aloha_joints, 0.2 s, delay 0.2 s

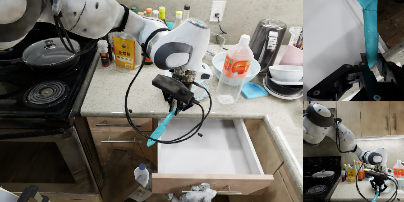R joints 11 43 -42 -97 38 119 -29, 596 -251 73, -6 11 -99, 28 96 9, 22. Camera 33 -372 655, 68 26 -68, 35 -94 0
[0.194, 0.749, -0.739, -1.689, 0.666, 2.085, -0.510, 0.25]

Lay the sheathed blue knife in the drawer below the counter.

[0.007, 0.987, -0.610, -1.508, 0.725, 2.158, -0.683, 0.00]
